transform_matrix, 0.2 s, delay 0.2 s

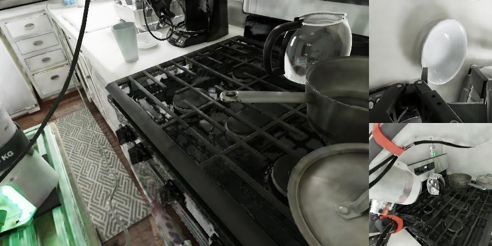R 555 439 109, -13 63 -77, -17 75 64, 60. Camera 145 -468 360, 37 70 -61, 83 -54 -12
matrix: -0.977 -0.166 -0.134 0.555 -0.213 0.747 0.629 0.439 -0.004 0.643 -0.765 0.109; gripper: 0.060

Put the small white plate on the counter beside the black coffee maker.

matrix: -0.977 -0.165 -0.136 0.554 -0.214 0.747 0.629 0.439 -0.002 0.644 -0.765 0.106
